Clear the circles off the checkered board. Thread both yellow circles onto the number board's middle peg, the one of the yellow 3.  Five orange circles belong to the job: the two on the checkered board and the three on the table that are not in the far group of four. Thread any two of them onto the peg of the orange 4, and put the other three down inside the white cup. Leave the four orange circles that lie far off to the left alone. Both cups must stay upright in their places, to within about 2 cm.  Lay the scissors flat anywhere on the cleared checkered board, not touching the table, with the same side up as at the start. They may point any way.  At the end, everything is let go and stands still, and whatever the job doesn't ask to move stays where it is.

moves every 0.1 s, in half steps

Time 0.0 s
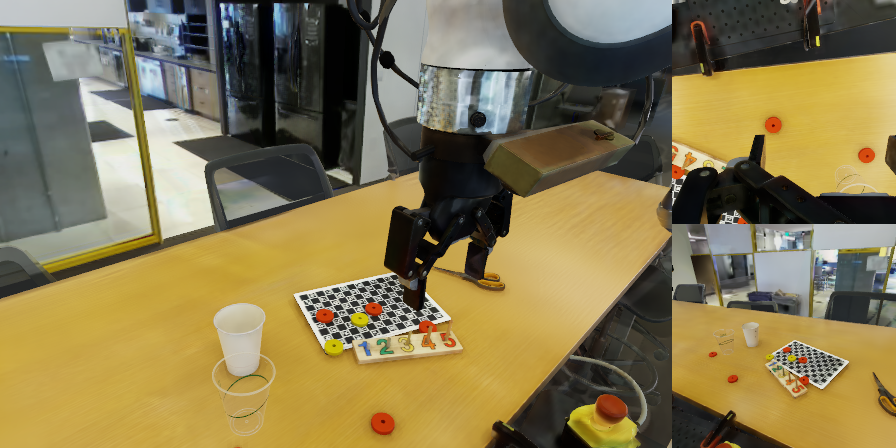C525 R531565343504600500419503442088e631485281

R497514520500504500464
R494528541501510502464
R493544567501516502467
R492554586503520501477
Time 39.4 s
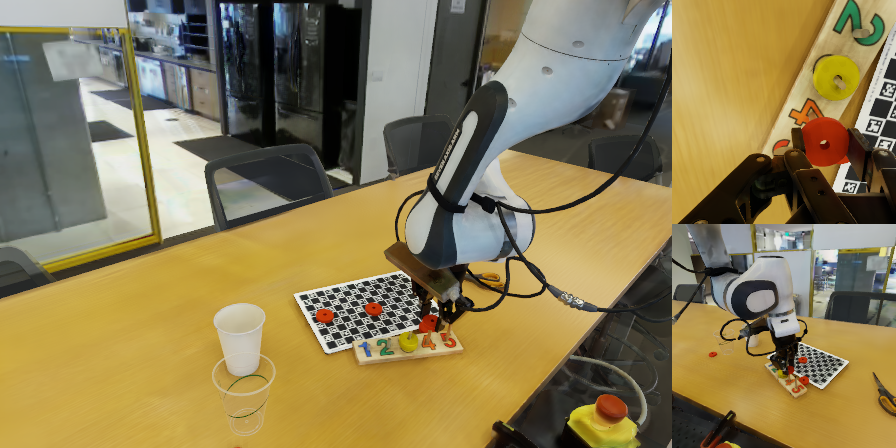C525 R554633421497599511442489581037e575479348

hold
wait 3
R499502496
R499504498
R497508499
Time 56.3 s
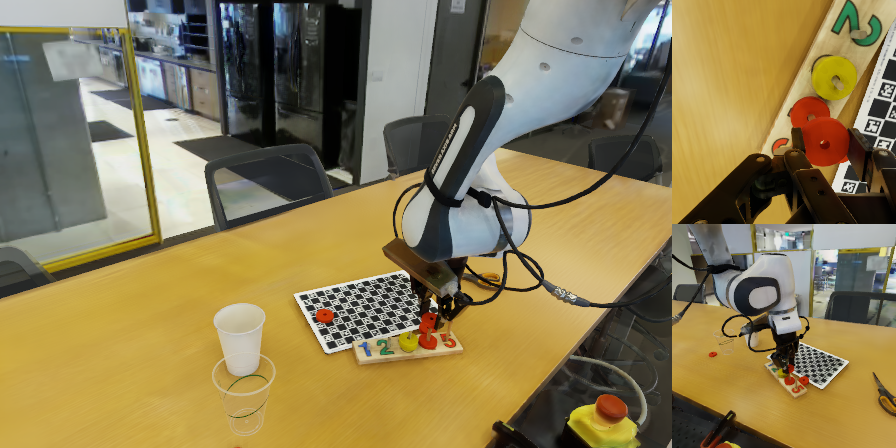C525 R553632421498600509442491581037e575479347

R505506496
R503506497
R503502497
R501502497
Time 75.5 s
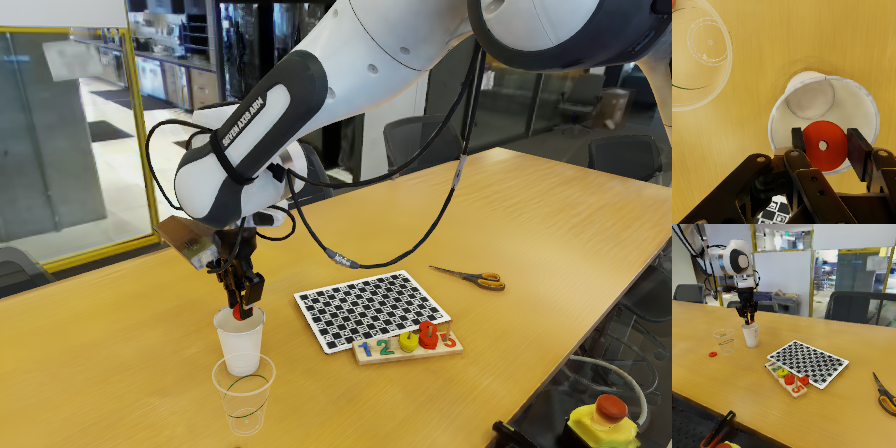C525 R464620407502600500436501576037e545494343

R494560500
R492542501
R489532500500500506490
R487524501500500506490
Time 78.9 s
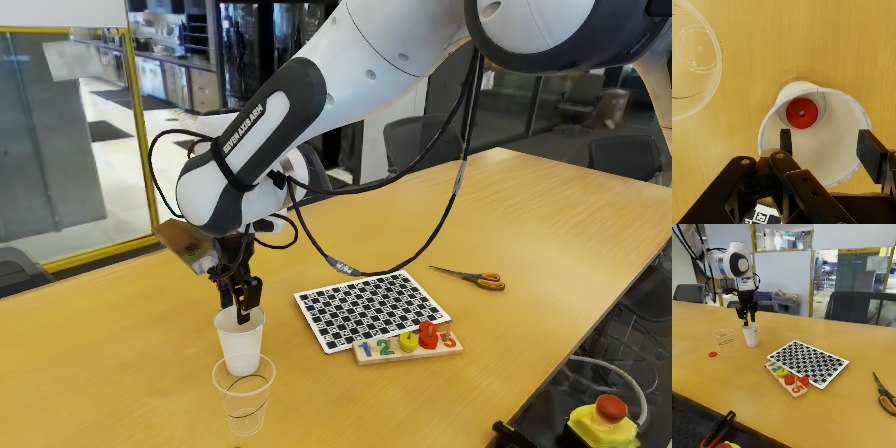C525 R462619407497600501433498574053e545494343

R521424447507476491500
R524444429509474490500
R529470412510472488500
R530488405511472489500
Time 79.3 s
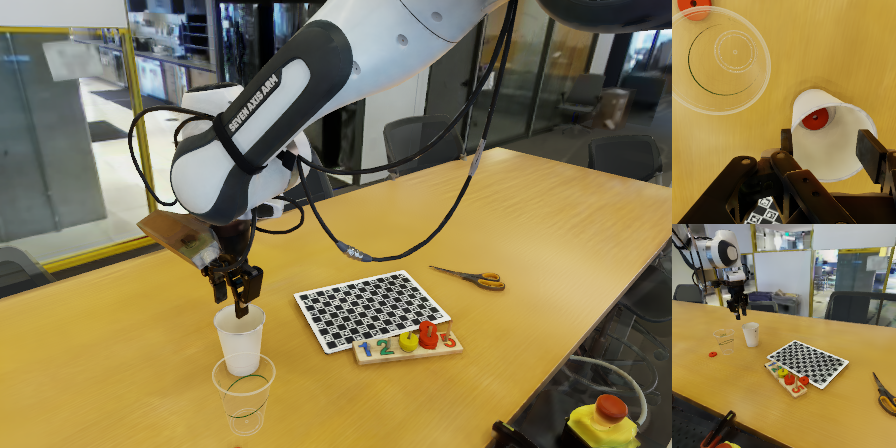C525 R463610396500600504423497564052e551487337

R528498406512474491500
R525502409512474493500
R522502412512476493500
R519502416513478495500
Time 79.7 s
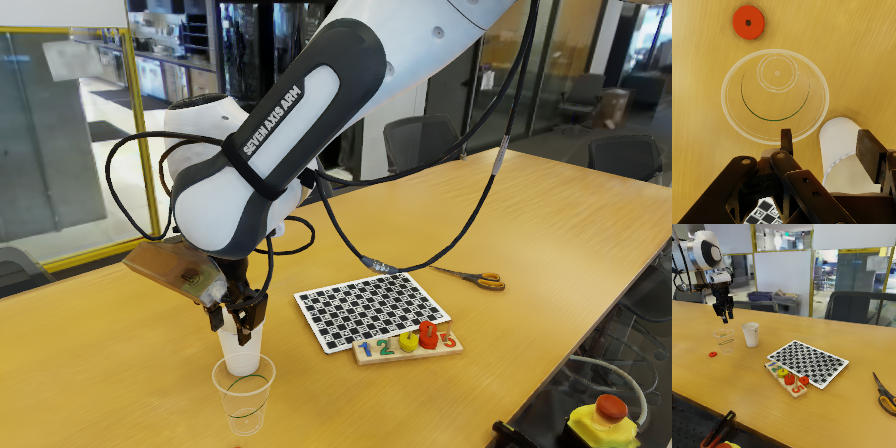C525 R466612381502600507414498552052e554483331

R518500416514478497500
R518500416514478497500
R516498419514478497500
R514498418512478498500
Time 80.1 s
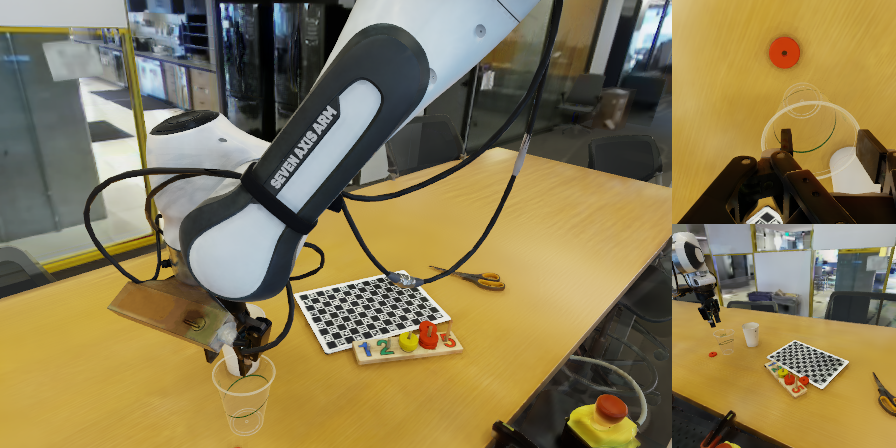C525 R468613368503599511409498541052e557480327

R512498419512480498500
R512516429513480499500
R511532438515480499500
R507558463515478499500
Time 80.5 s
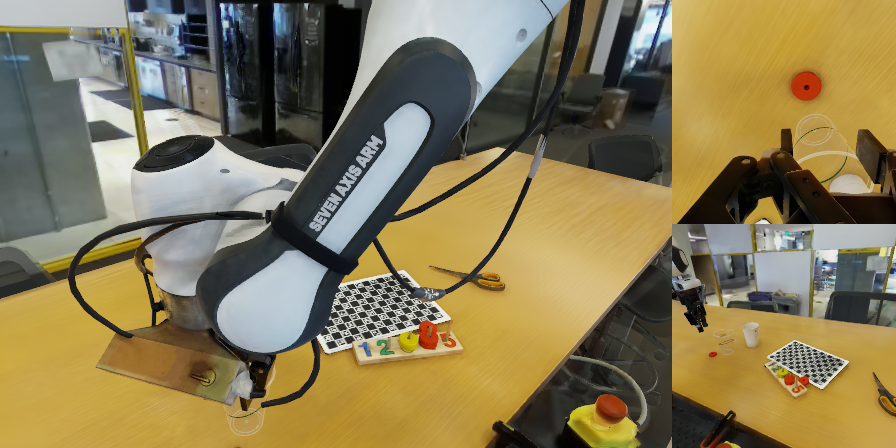C525 R471616354503599516404498527052e559479323

R504576483512478498500
R497590508512478498500
R490600525512478498500
R486600531512480498500
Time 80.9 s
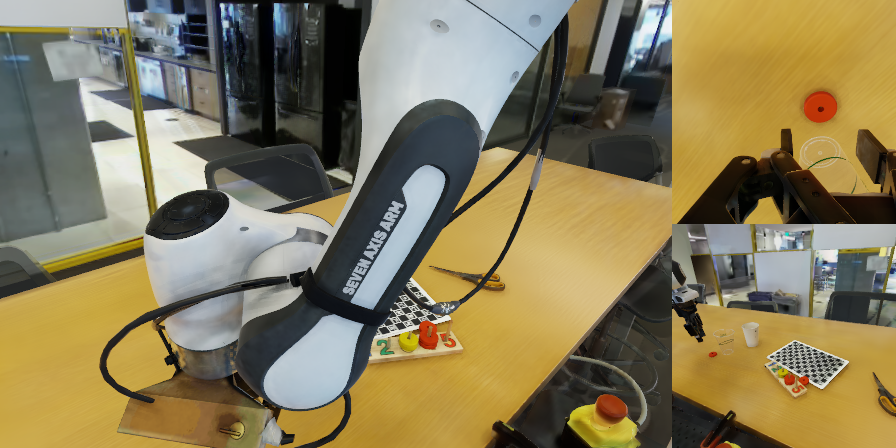C525 R473625351502598519401499515052e555480323

R484580532512486498500
R482568530510490498500
R475554531511492500500
R473546531509494501500
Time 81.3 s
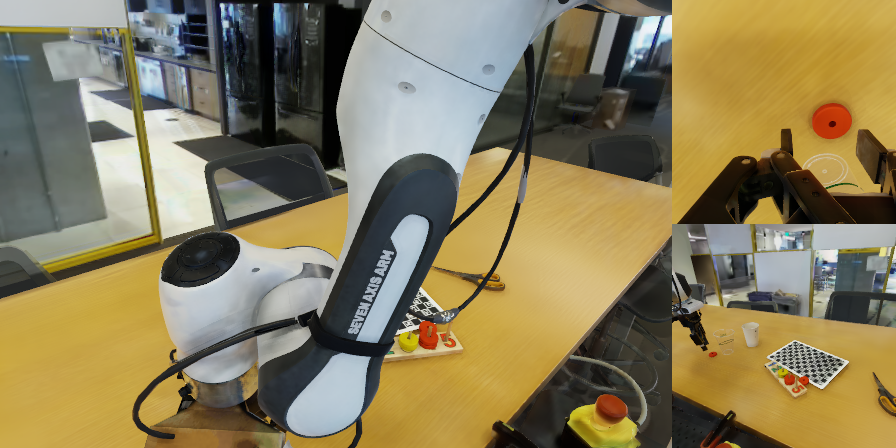C525 R474636353501598521400500507052e548485324

R473542531509496501500
R475538529509498501500
R475536529509498501500
R476534526509498501500
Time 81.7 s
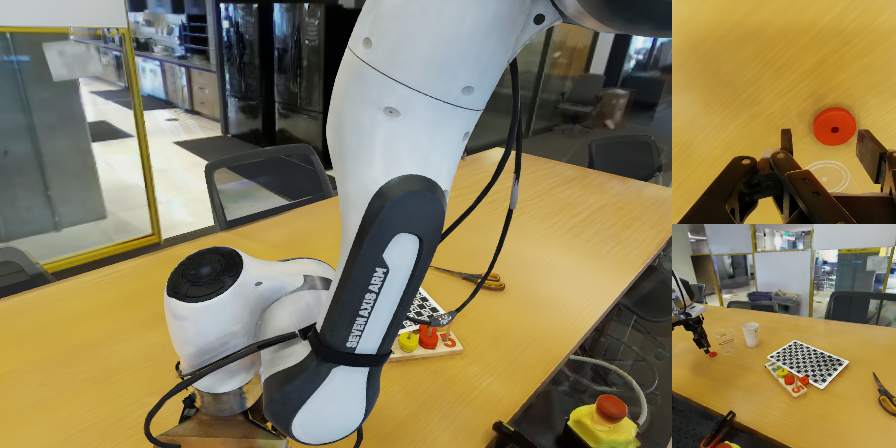C525 R474640355501598522400500504052e545488325

R476532526509498501500
R476532526509498501500
R476528526509500501500
R477522524509500501500
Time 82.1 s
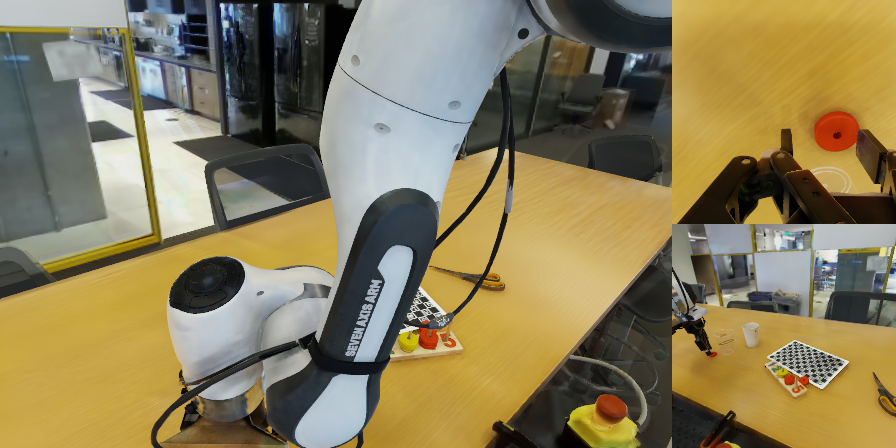C525 R474643356500598522400500503052e543489325

R476516522509500501500
R476514522509502501500
R478512521509502501500
R478512521509502501500
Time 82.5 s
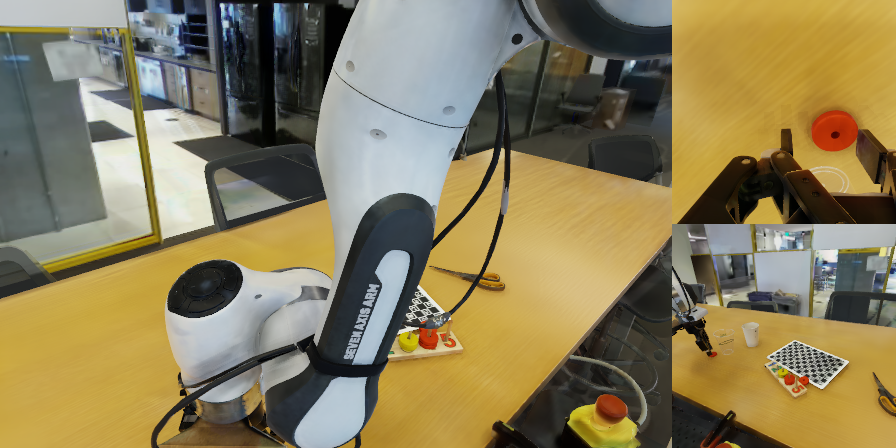C525 R473644357500597524400500502052e542491325

R481512518506502500500
R487510511
R494506507
hold
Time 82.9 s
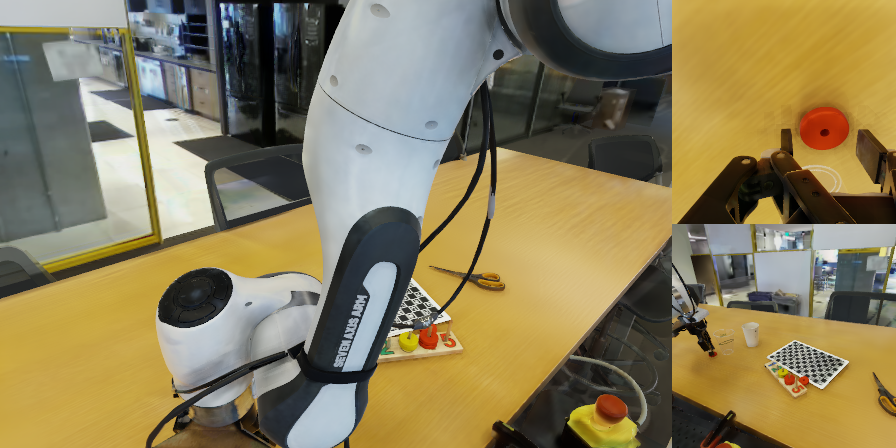C525 R471645358500597525400499503052e539493325

R503496501
R504494499
R506494498
R506494498
R506494498
R506494498
R506494498
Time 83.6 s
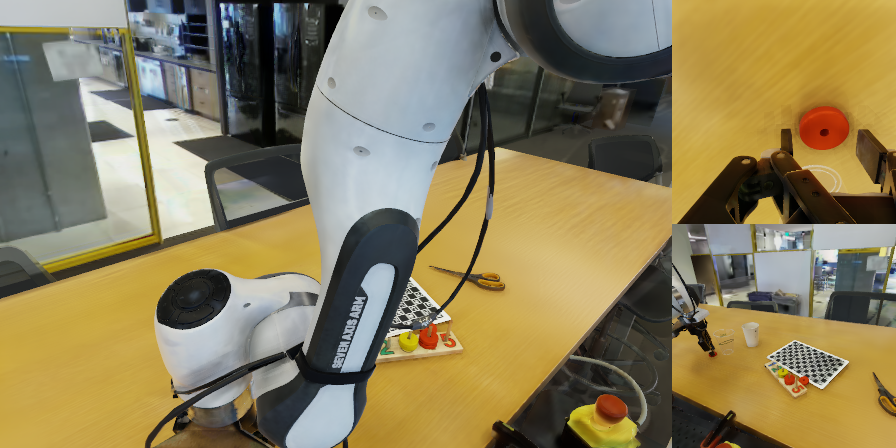C525 R470646359500597526400500503052e539493325

R504494499
R504494499
R500504500
R497516503501500502500
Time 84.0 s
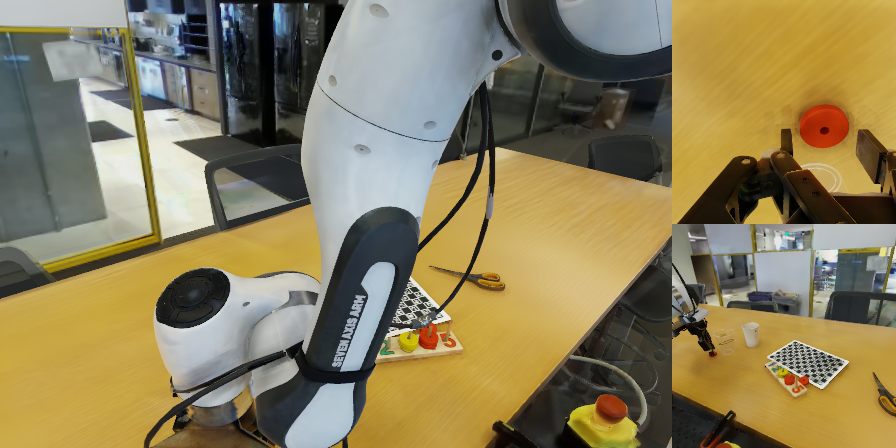C525 R470645359501597526400500503052e539493325

R497518503
R497520503
R497520503
R497520503
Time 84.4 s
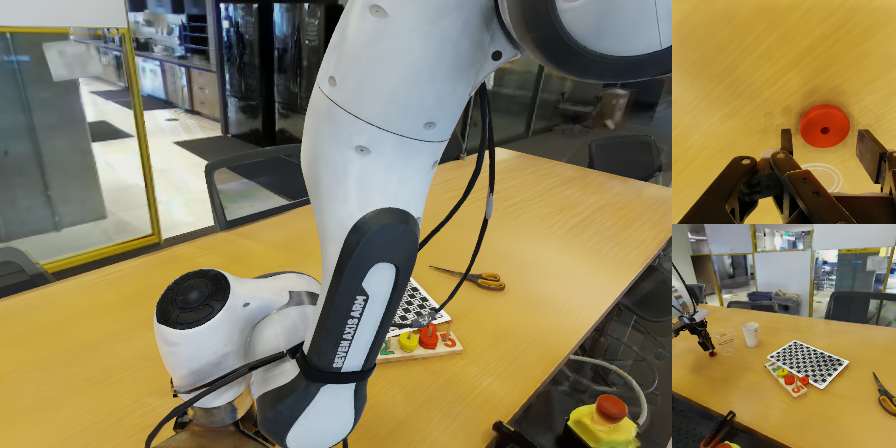C525 R471645359501596526400500503052e539493325

R497520503
R497520503
R494518502
R492514501
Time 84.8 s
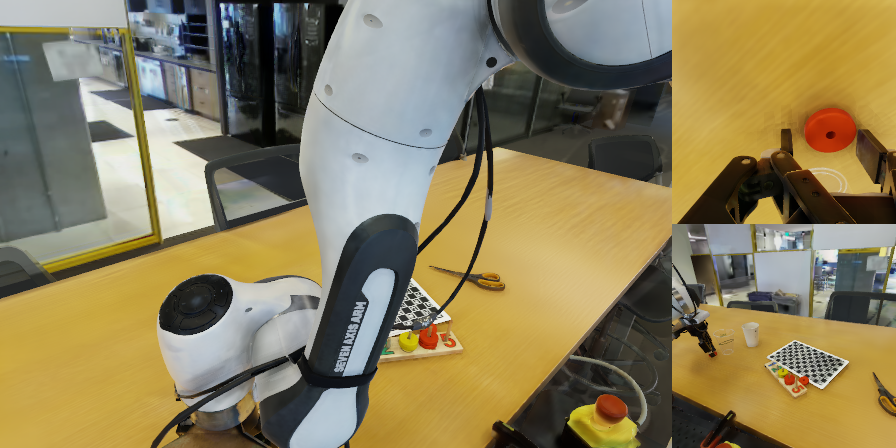C525 R471647359501596526400500503052e538494325

R490508502499498503460
R492502501501498502460
R494498500500500500460
R498498501500500500461
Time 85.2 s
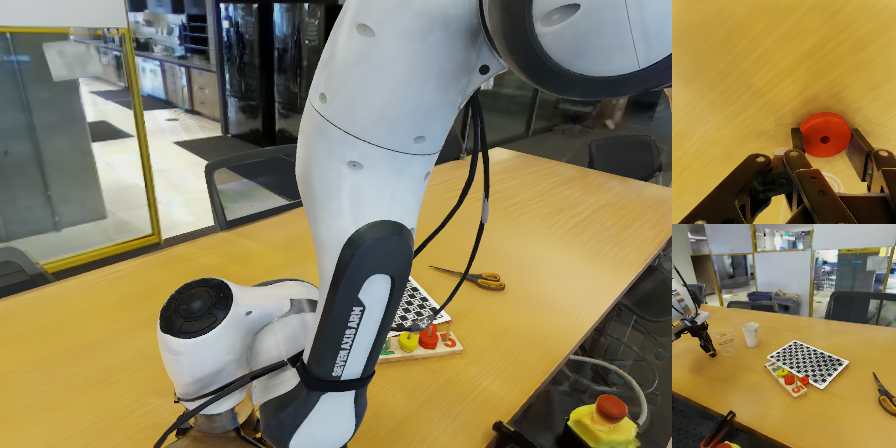C525 R470648359500596526400499503037e537495325

R500498500500500500463
R502500499500500500463
R501476491500500500463
R503452484
R500412472496500500490
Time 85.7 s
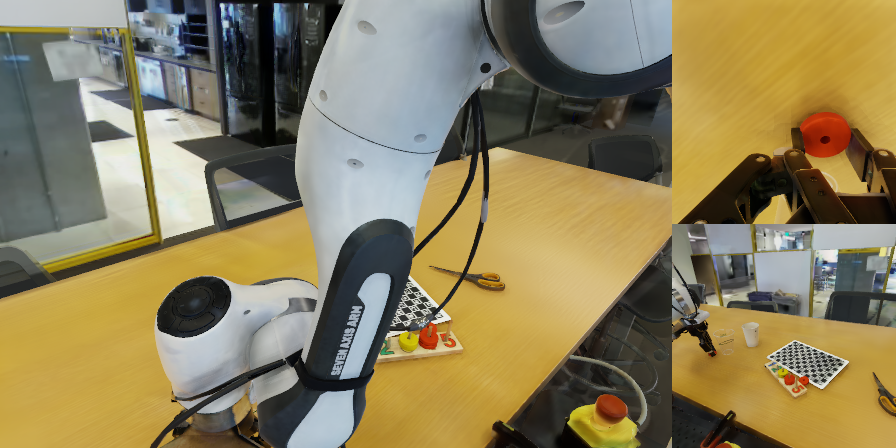C525 R469647359499596527400498502037e539493324

R505374462491502499490
R512346457488502496490
R523330459485500495490
R530342472485498495490
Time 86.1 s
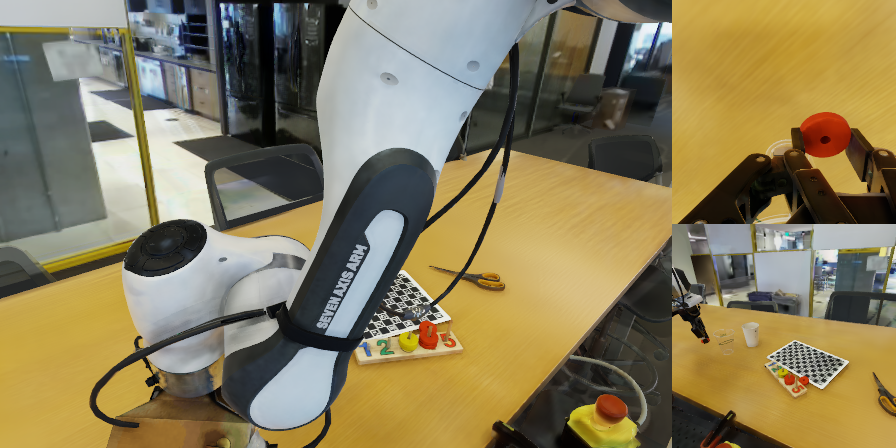C525 R465628354498597523400497504037e548485323

R534360483485496495490
R533390509485496495490
R530414529485496495490
R526446557485498495490
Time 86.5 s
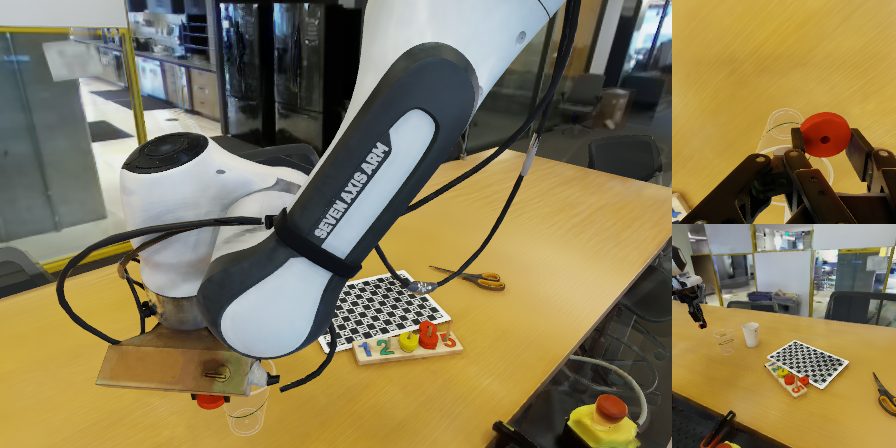C525 R465612357498598519400497504037e559478323

R519470574485498495490
R513484580487496494490
R506492583487496494490
R500498584487496494490
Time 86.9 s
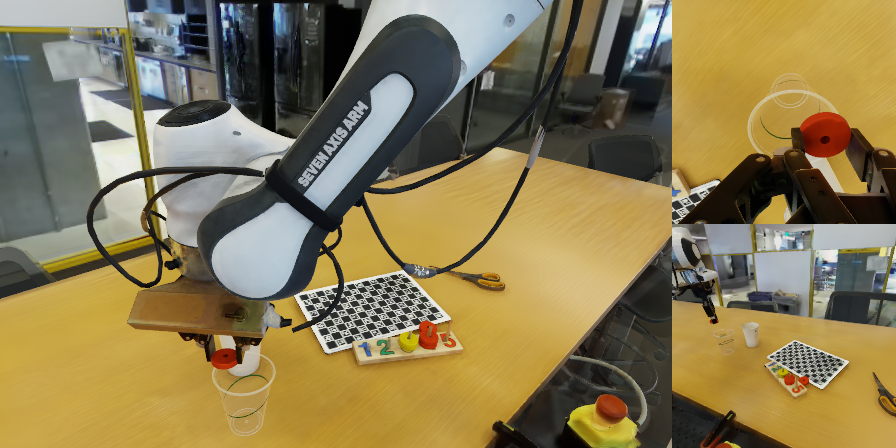C525 R467609369498599515400497504037e561478327

R495502583486496497490
R491504585486496497490
R490504587485496495490
R490504587485496495490
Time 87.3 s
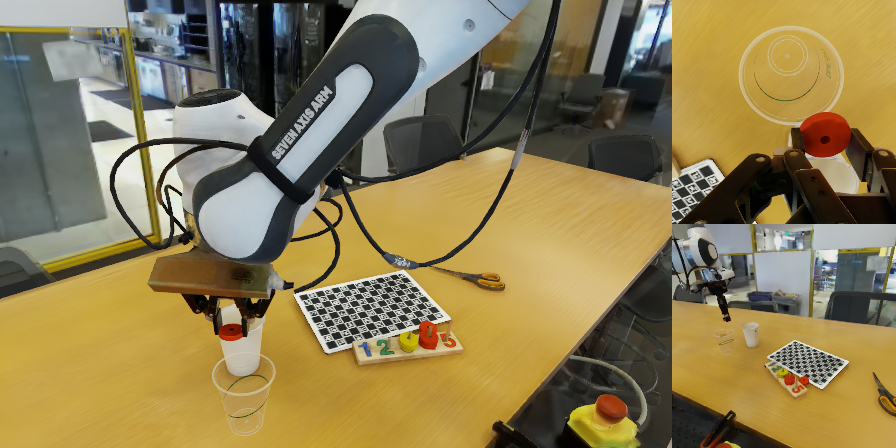C525 R466609384499599511400498504037e557481332

R488504588486496497490
R486506589484496497490
R487506584484496497490
R487522578484496497490
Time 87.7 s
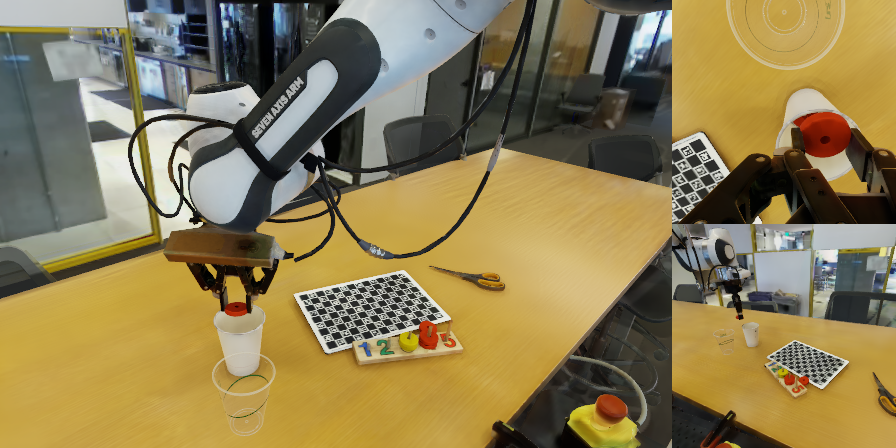C525 R465610399499600508400499505037e553485338

R486538570484496497490
R486562548484496497490
R487576528485496499490
R488564509487496499490
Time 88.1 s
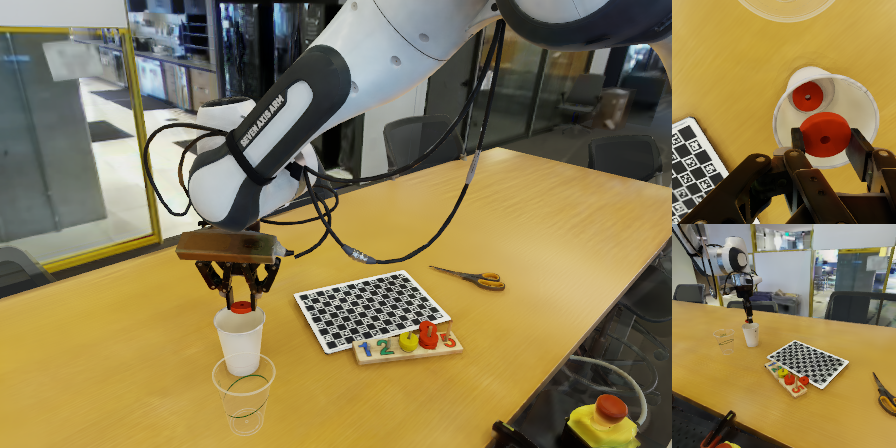C525 R465616408500600505400500505037e549491344

R486556497490496502490
R485544493491496504490
R484538491491496505490
R486532492493496505490
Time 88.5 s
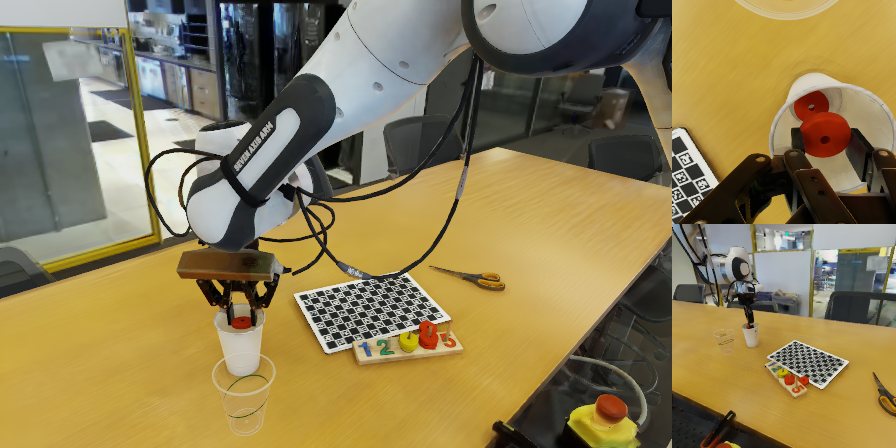C525 R465625408502600503400502504037e545496347

R489528493493496505490
R490522495493498505490
R490520495493498505490
R490518495493498505490
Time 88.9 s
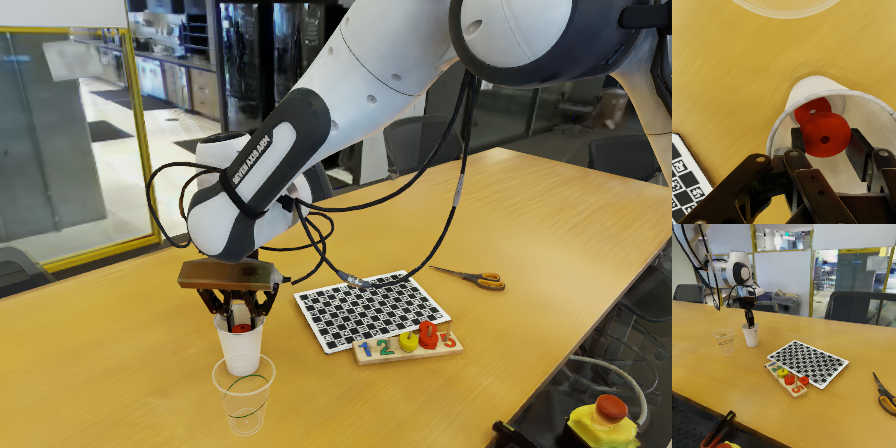C525 R465629408502600503400502504037e543498348

R491518493494498507490
R491516493494498507490
R491510493493498505490
R493504492493498505490
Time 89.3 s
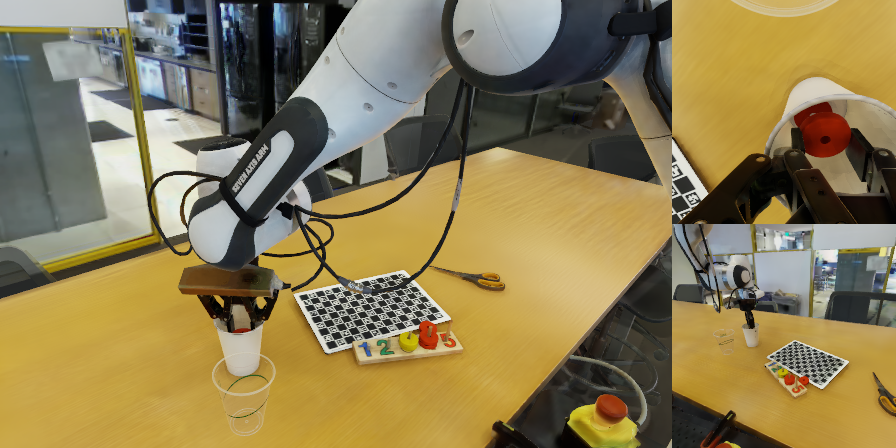C525 R465632408502600503400502504037e542499348

R493500492493498505490
R491498493493498505490
R493498492493498505490
R493498494493498505490
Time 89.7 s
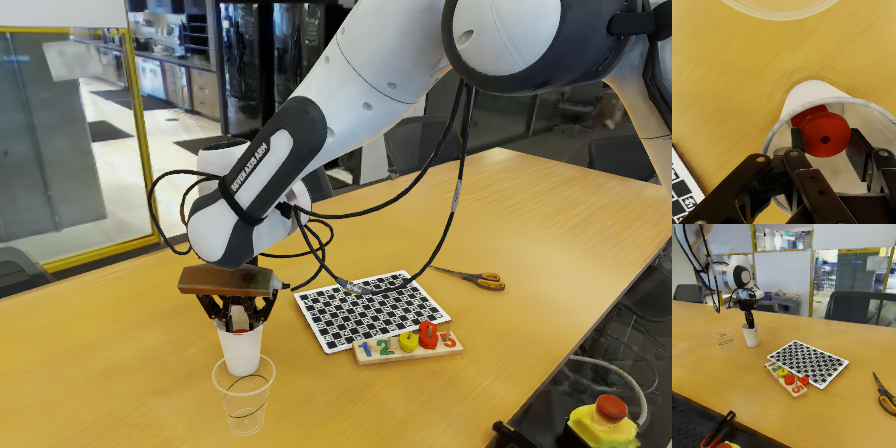C525 R464632408501600502400501504037e543499348

R497500497
hold
hold
hold
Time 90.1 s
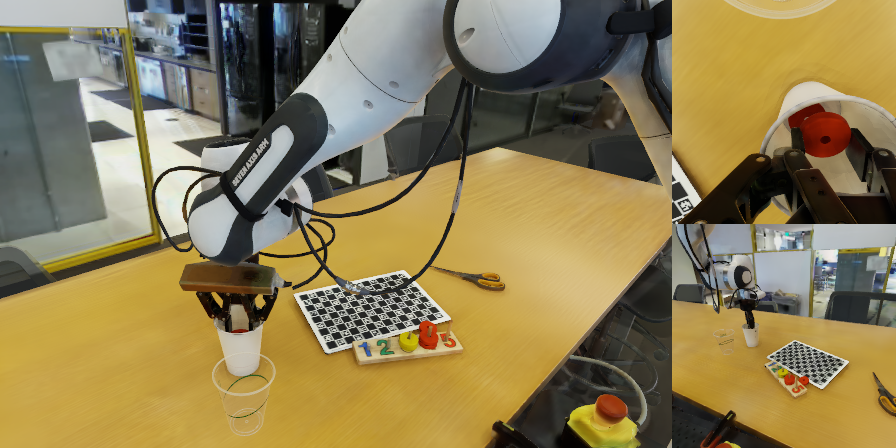C525 R464632408500600500400500503037e543499349

hold
hold
hold
hold
R502500499500500500514
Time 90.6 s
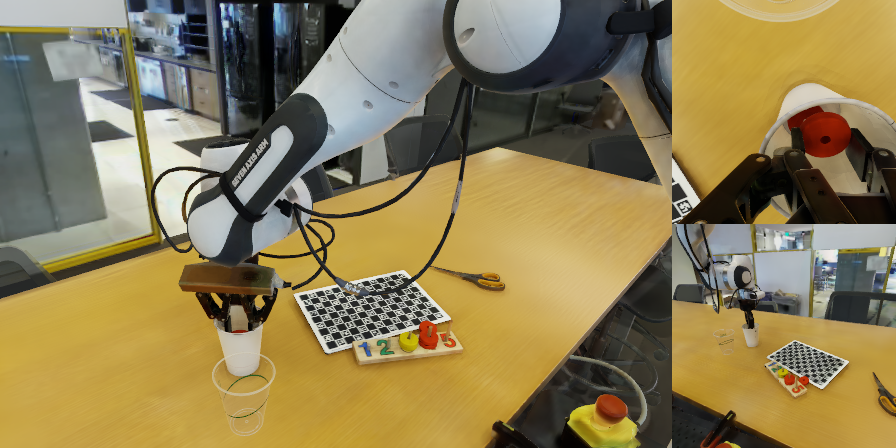C525 R463632407500600499400500503037e543499349

R502498499500500500506
R502458499500500500506
R502418499
R511392500502498499509
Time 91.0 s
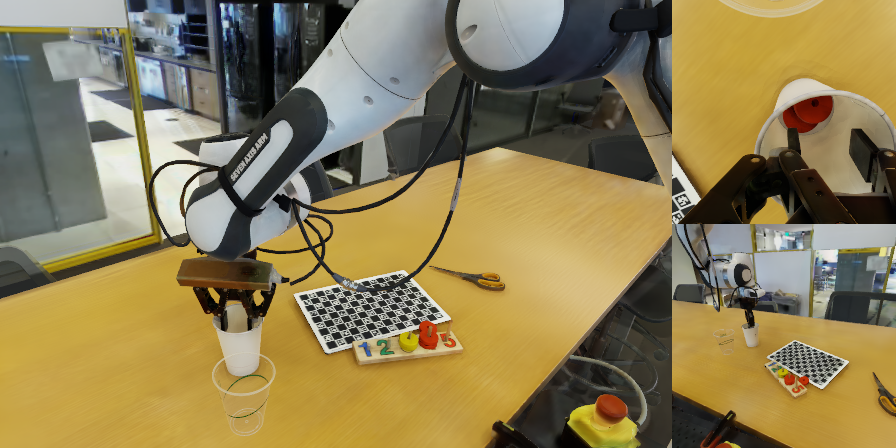C525 R462628408499600500400499503044e544498349

R523378500504496499509
R553392504504494499507
R580414508506494498500
R606456513507494495500
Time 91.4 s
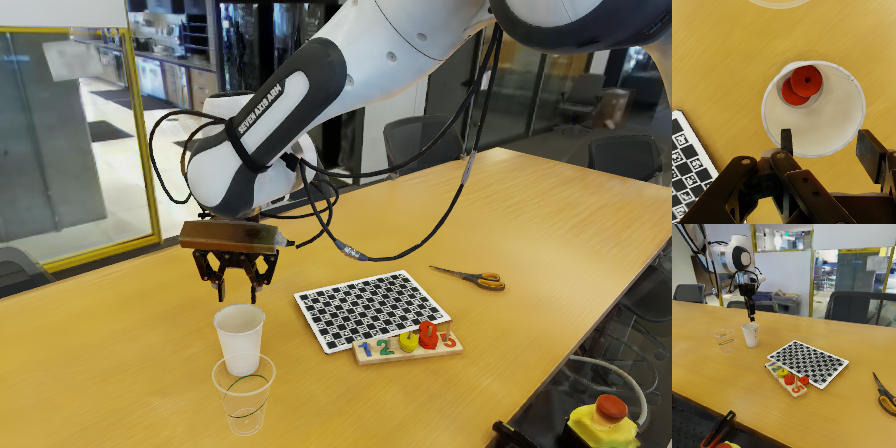C525 R465614410497600501400497501052e550491346

R622486516507494495500
R622504518507494497500
R619514519508492499500
R616516518511492500500
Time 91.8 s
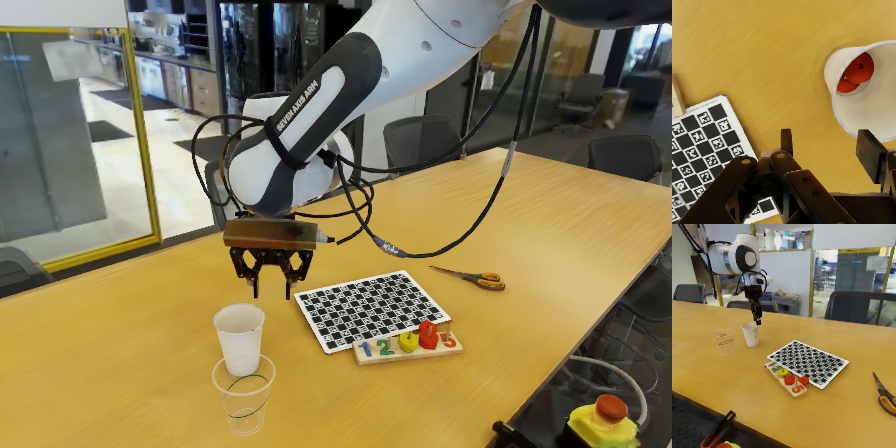C525 R479616415498600503400498499052e556487346

R613514517511492500500
R611512518511492502500
R611508516511492502500
R611508516511492502500
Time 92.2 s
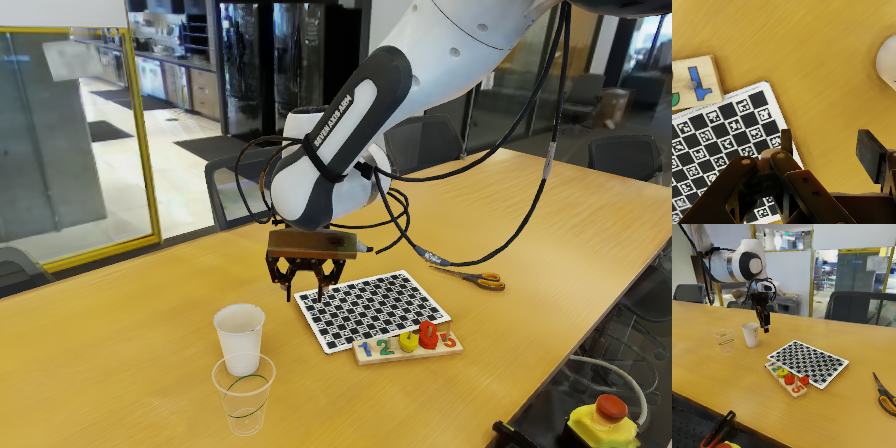C525 R492620419497600506400497497052e560485346

R611508516509492501500
R609508517509492501500
R607508517509492501500
R607508517510492503500
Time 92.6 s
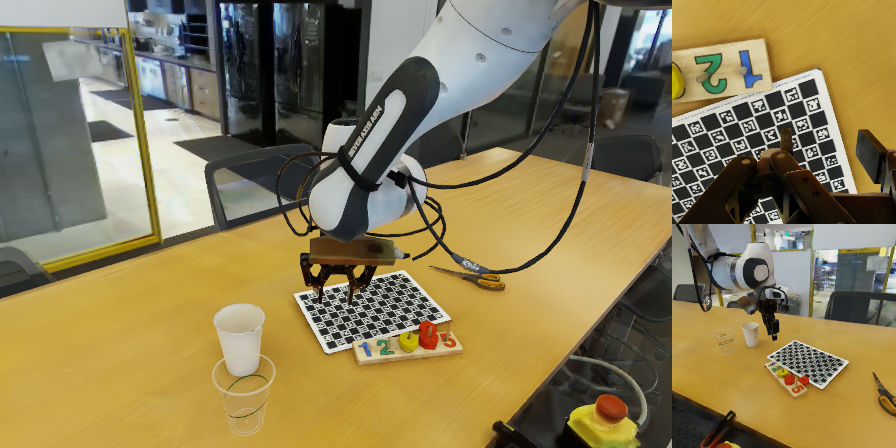C525 R508624424496600509400497494052e565483348

R604508516510492503500
R604508514510492503500
R602508515510492503500
R601508513510492503500
